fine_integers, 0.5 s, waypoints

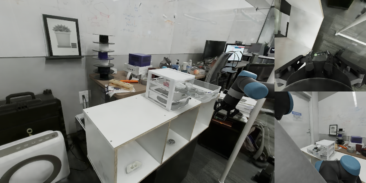R 492 -356 218, 17 8 -98, -89 -41 -19, 46. Camera 266 533 653, 71 -59 -39, -61 -79 8
49224,-35591,21783,-25079,16032,-1420,4619

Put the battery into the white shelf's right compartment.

44662,-37604,12292,-25216,15625,-1428,606
